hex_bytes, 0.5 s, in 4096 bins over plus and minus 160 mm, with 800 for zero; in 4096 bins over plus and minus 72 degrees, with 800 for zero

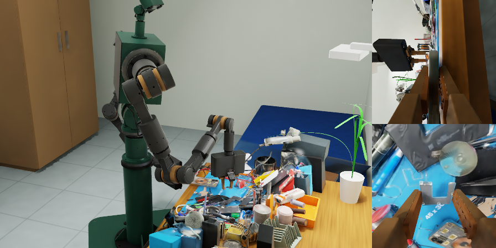R 175 869 1614, 0 100 -1, -95 0 -31, 29. L 3 912 1745, 62 0 -78, 0 100 0, 8. Base. Head -30 60. Camera 922, 0 34 94, 100 0 0

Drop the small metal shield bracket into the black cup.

7AC7DD7B28007F6861BFA800800800800800800FFF800800800800800
